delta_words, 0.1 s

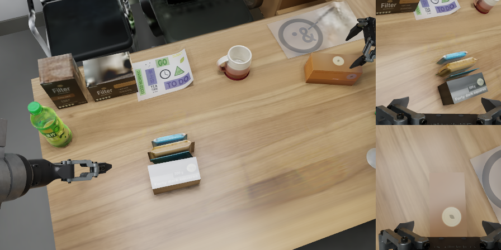R 473 775 605, -23 97 5, 9 -3 100, 97. L -202 652 218, 40 84 37, 92 -38 -13, 103. Camera 899, 0 90 43, 100 0 0

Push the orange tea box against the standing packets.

R left 2 down 5 away 1 tipaway 0 open 1 L right 0 tipaway 0
